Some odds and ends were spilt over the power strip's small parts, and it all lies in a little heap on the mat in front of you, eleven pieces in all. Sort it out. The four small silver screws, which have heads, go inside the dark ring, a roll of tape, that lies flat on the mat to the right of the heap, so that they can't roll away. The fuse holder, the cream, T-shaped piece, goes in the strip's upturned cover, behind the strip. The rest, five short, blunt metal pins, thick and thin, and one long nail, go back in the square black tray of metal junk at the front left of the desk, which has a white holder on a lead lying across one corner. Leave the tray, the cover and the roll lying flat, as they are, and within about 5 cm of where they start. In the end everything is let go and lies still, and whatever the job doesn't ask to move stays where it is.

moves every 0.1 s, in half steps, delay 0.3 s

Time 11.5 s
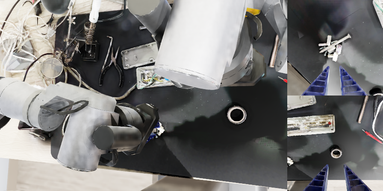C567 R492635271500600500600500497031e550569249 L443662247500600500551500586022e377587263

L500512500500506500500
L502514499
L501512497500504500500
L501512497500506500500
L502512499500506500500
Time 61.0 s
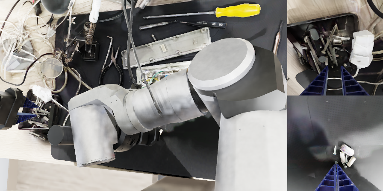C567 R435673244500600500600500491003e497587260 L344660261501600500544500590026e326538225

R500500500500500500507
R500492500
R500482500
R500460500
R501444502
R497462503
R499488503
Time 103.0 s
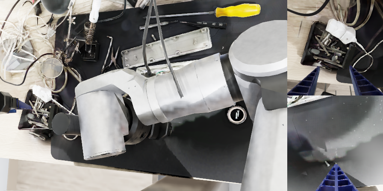C567 R447664249501600500599499483001e510583262 L341649262500600500599500514059e327530223

R562500509
R562500509e566490478
R565500510e565490474
R563498510
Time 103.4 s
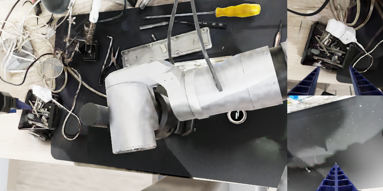C567 R460664252501600500599499483001e523580261 L341649262500600500599500514059e327530223

R561498511
R561498511
R563500510
R563504510501498502500
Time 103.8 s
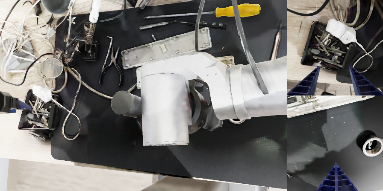C567 R474664254501600500599499484001e536577256 L341649262500600500599500514059e327530223

R556514509
R547520507
R528514503
R513518502e506514485
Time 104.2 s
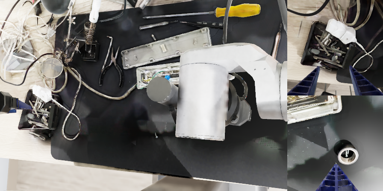C567 R487665257500600500599500485001e547571251 L341649262500600500599500514059e327530223

R503524501e498522488
R500518500500502500510
R498506501500500500510
R497492499500500500507
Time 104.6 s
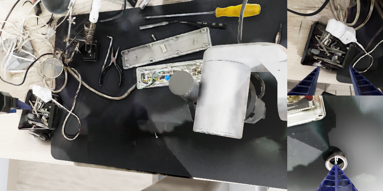C567 R493668257500600500599500485000e551571248 L341649262500600500599500514059e327530223

R497484499
R499472503
R499464503
R497476505
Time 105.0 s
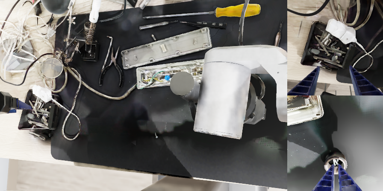C567 R493669257501600500599499484010e550572247 L341649262500600500599500514059e327530223

R497490503
R501498502
hold
hold
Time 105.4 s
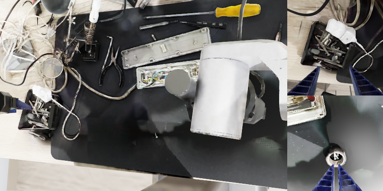C567 R492664257501600500599499484010e551570248 L341649262500600500599500514059e327530223

R475500496500490500500
R452500489500480500500
R435502482499476503500
R435504482500476500500
R433504483500476500506
R433502483500476500506
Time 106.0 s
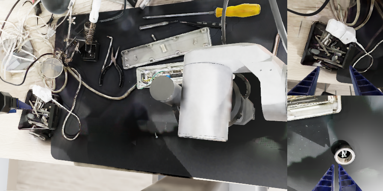C567 R486664256500600500600500493010e546572251 L341649262500600500599500514059e327530223

R435502484500476500500
R435504484500476500500e435534514
R435504484502478499500e432532510
R432502481500478500500
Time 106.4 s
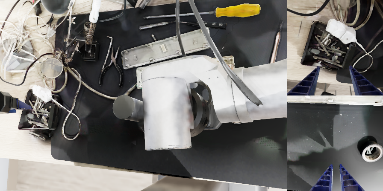C567 R472664252500600500599500510015e534578257 L341649262500600500599500514059e327530223

R433502483500476500500
R438504485500478500500
R463504489499488498500
R470502491499490498500
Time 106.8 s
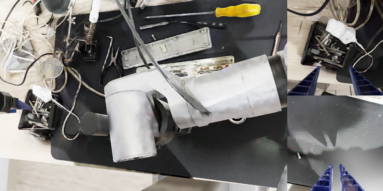C567 R458665248500600500596500527015e520583260 L341649262500600500599500514059e327530223

R467502490500486500500
R465502491500486500500
R475502494502492499500
R479502494502494499500
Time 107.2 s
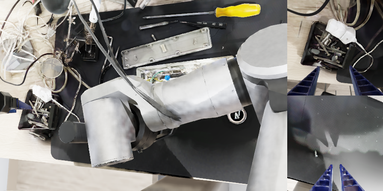C567 R449665246500600500593500537015e510585261 L341649262500600500599500514059e327530223

R484502495500494500500
R486502496
R486500496499496498500e479490507
R485500494e479488507
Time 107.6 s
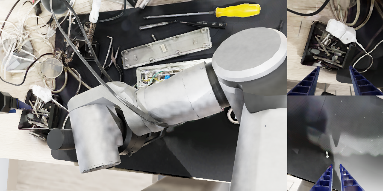C567 R443665245500600500590500543015e503585261 L341649262500600500599500514059e327530223

R487502498500496500500
R488502496500496500500
R490500497
R497500497
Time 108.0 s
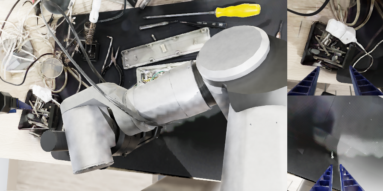C567 R441665244501600500589499545015e500584262 L341649262500600500599500514059e327530223

R500502500
hold
hold
hold
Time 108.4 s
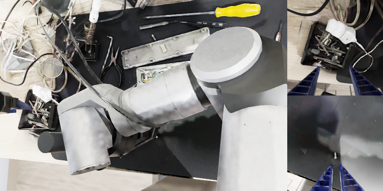C567 R439665243501600500588500547015e498584262 L341649262500600500599500514059e327530223

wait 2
R500514500
R497528499
R499530496
R499524498
R499518498
R501514497
R501510497
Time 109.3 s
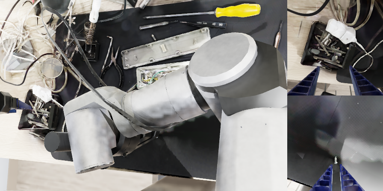C567 R439670244501600500588499547015e498585261 L341649262500600500599500514059e327530223

R499508498
R499504498500500500495
R499502498500500500495
R499502498498500501495
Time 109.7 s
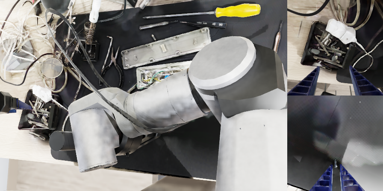C567 R439673244501600500588499547015e497586260 L341649262500600500599500514059e327530223

R499500498498500501495
R499500498500500500495
hold
hold
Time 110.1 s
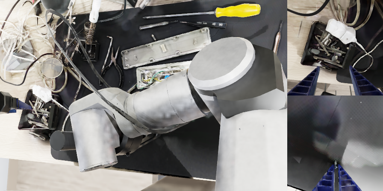C567 R439673244501600500588499547007e497587260 L341649262500600500599500514059e327530223

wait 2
R499492498
R500482500
R499460503501500502507
R499442504
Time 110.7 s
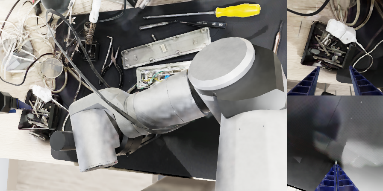C567 R439673243501600500588499547004e497586260 L341649262500600500599500514059e327530223

R499462503
R497488503
R501500504
R501500504
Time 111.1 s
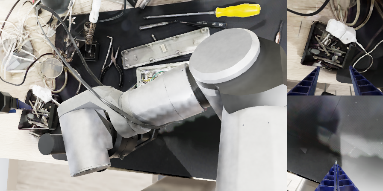C567 R439665243500600500588500547004e498584262 L341649262500600500599500514059e327530223

hold
hold
hold
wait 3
R525500506
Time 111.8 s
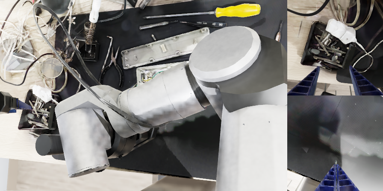C567 R439664243500600501588500547004e499583262 L341649262500600500599500514059e327530223

R548500511
R561500511
R565500510
R567500511
R565500510
R565500510
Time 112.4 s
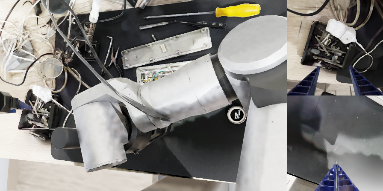C567 R449664246500600501588499547004e508582263 L341649262500600500599500514059e327530223

R565500512
R565502510
R565502510e568488475
R566500509e566488471
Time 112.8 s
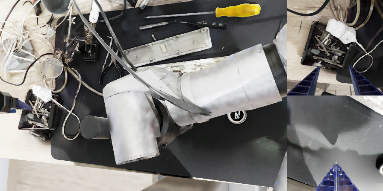C567 R463664250500600501588499547004e522578262 L341649262500600500599500514059e327530223

R565500512
R563502512
R563502512
R558512510
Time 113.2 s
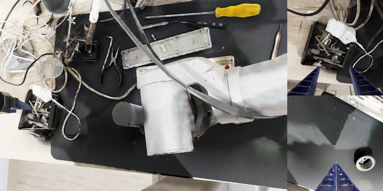C567 R477664253501600501588499547004e536574258 L341649262500600500599500514059e327530223

R553522507
R532528502
R515530499
R501520496498500501514
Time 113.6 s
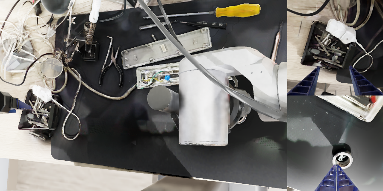C567 R490665256500600501588500547004e546569253 L341649262500600500599500514059e327530223

R499508496498500501508e500514494
R496494495e503506495
R499486496
R499472498
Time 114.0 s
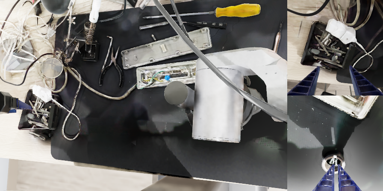C567 R493670257500600501588499547011e548569251 L341649262500600500599500514059e327530223

R498464501
R498438501500498500540
R497416499500498500540
R495422504503500501534
